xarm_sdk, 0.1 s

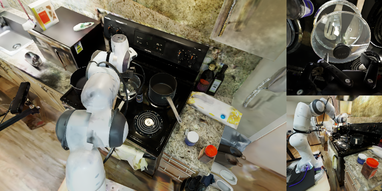R 715 172 171, 16 8 -98, -23 97 4, 84. Camera 73 -178 990, 53 19 -82, 32 -95 -1
arm.set_servo_cartesian([714.6, 171.8, 171.4, 177.7, 10.0, -166.9])
arm.set_gripper_position(810)

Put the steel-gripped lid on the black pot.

arm.set_servo_cartesian([720.1, 172.5, 146.4, 177.9, 10.2, -166.9])
arm.set_gripper_position(807)
